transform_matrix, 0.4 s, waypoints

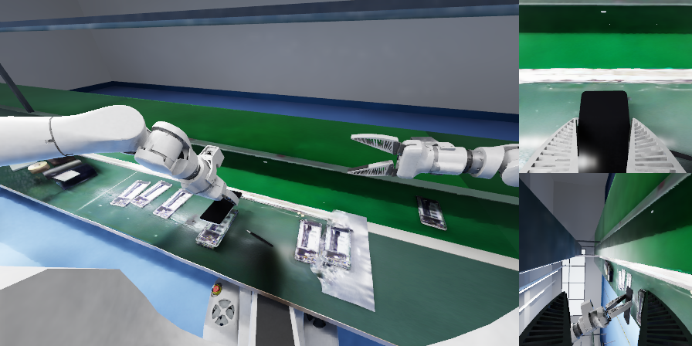R 264 -243 272, 38 91 -16, 0 -17 -99, 107. L 242 159 109, 47 -17 -86, -34 -94 0, 75. Base. Camera -235 26 572, 81 2 -59, 2 -100 -1
right matrix: 0.925 -0.003 0.380 0.264 -0.375 -0.168 0.912 -0.243 0.061 -0.986 -0.157 0.272; gripper: 0.107
left matrix: 0.814 -0.336 0.473 0.242 -0.290 -0.942 -0.170 0.159 0.503 0.002 -0.864 0.109; gripper: 0.075
base: 0.000 0.000 0.000

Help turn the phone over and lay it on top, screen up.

right matrix: 0.925 -0.001 0.381 0.265 -0.375 -0.168 0.911 -0.243 0.063 -0.986 -0.156 0.273; gripper: 0.109
left matrix: 0.815 -0.338 0.471 0.230 -0.292 -0.941 -0.169 0.175 0.500 0.000 -0.866 0.073; gripper: 0.069
